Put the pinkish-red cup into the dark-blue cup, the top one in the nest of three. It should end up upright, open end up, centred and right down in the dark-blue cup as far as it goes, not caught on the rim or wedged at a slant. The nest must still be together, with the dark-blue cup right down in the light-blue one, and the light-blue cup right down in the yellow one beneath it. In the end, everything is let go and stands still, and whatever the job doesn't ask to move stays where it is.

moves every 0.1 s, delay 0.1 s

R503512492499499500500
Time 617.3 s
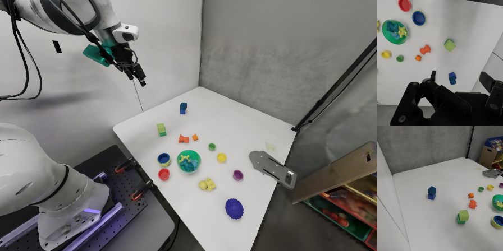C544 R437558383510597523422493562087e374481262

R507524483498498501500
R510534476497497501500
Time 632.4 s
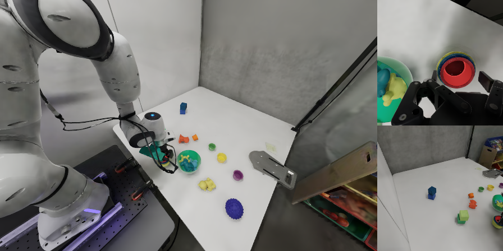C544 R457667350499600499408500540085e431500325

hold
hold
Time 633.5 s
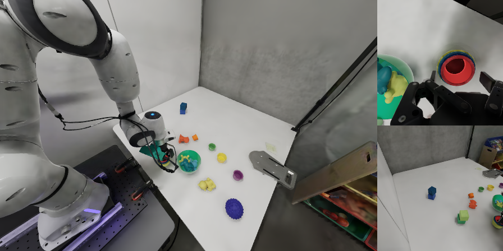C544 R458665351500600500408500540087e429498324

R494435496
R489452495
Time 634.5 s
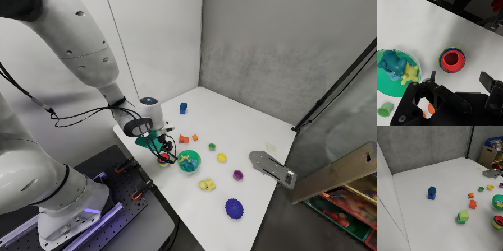C544 R457648350499600499408500540087e416485312

hold
hold
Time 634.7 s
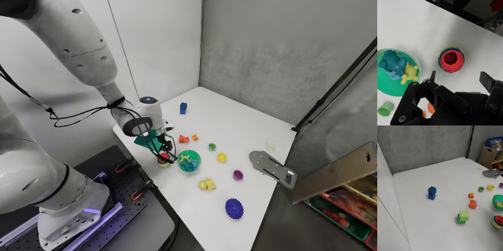C544 R457647350499600499408500540087e415485311

hold
hold
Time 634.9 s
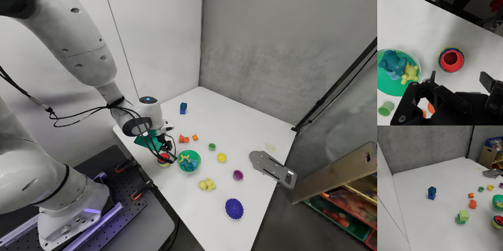C544 R456647350499600499408500540087e415485311

hold
hold
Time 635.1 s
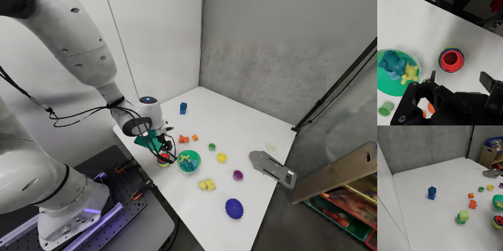C544 R456647350499600499408500540087e415485311

hold
hold
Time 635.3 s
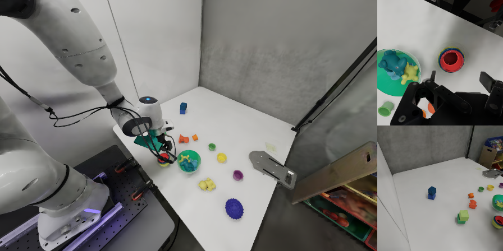C544 R456647350499600499408500540087e415485311

hold
hold
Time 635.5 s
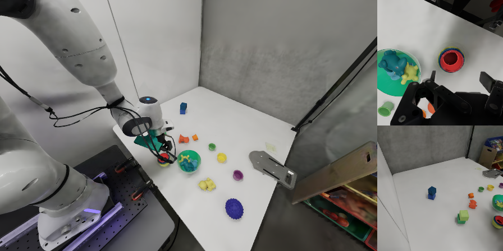C544 R456647350499600499408500540087e415485311

hold
hold
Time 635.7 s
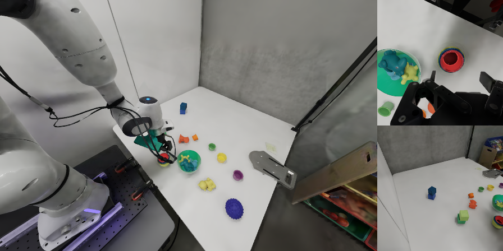C544 R456647350499600499408500540087e415485311

hold
hold
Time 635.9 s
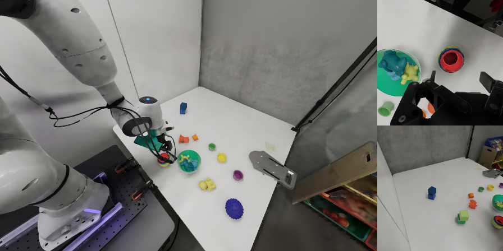C544 R456647350499600499408500540087e415485311

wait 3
R502501501
R502500501
R502500502
done
